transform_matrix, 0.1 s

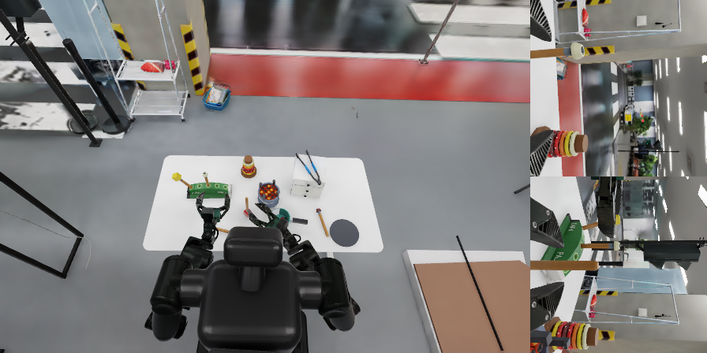R 449 19 136, 70 71 0, 71 -70 0, 43. L 520 202 180, 100 0 -4, 0 -100 -3, 96. Camera -169 -22 1339, 55 -1 -83, 1 -100 2
right matrix: -0.002 0.709 0.705 0.449 -0.001 -0.705 0.709 0.019 1.000 0.001 0.002 0.136; gripper: 0.043
left matrix: 0.039 0.002 0.999 0.520 -0.031 -1.000 0.003 0.202 0.999 -0.031 -0.039 0.180; gripper: 0.096

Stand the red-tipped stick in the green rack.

right matrix: -0.002 0.712 0.702 0.460 0.000 -0.702 0.712 0.029 1.000 0.002 0.001 0.136; gripper: 0.042
